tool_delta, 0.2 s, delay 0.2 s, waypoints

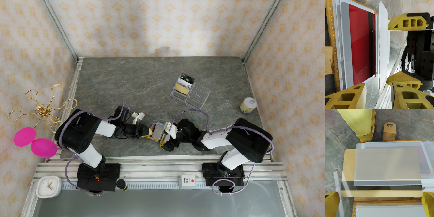R 29 937 362, -74 62 26, 35 2 94, 84. L -47 920 369, 91 42 -5, 41 -90 -13, 21. Camera 960, 2 87 49, 100 -2 0

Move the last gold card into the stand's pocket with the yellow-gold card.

R500500500500500500494 L498500502500499500488
